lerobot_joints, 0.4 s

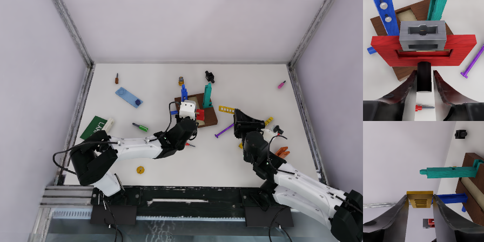R joints 43 43 17 16 47 93, 276 -183 228, 99 -8 -11, -12 -9 -99, 31. L joints -59 90 45 18 -38 -23, 294 -1 150, 89 -29 -35, -26 -96 11, 18. Camera -185 27 990, 49 1 -87, 1 -100 -1
{"right_j1.pos": 43.2, "right_j2.pos": 43.4, "right_j3.pos": 16.8, "right_j4.pos": 15.6, "right_j5.pos": 47.3, "right_j6.pos": 92.7, "right_grip.pos": 36, "left_j1.pos": -58.9, "left_j2.pos": 89.9, "left_j3.pos": 45.5, "left_j4.pos": 17.6, "left_j5.pos": -37.9, "left_j6.pos": -23.3, "left_grip.pos": 21}

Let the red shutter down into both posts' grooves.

{"right_j1.pos": 47.0, "right_j2.pos": 50.4, "right_j3.pos": 12.3, "right_j4.pos": 29.4, "right_j5.pos": 49.1, "right_j6.pos": 94.3, "right_grip.pos": 0, "left_j1.pos": -58.8, "left_j2.pos": 90.1, "left_j3.pos": 45.6, "left_j4.pos": 17.6, "left_j5.pos": -37.7, "left_j6.pos": -23.3, "left_grip.pos": 0}
